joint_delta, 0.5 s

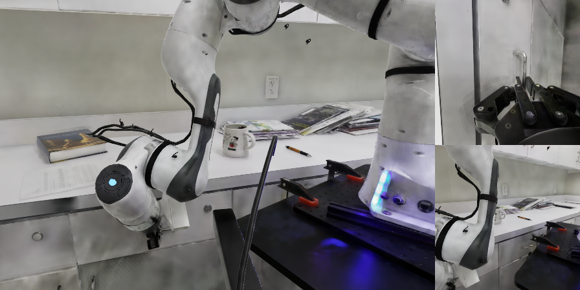R joints 29 64 19 -101 -88 121 50, 470 314 -122, 50 -47 -73, -71 27 -65, 17. Camera -166 613 334, 74 -60 -29, -63 -78 0

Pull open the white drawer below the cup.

R491501505498490507500483
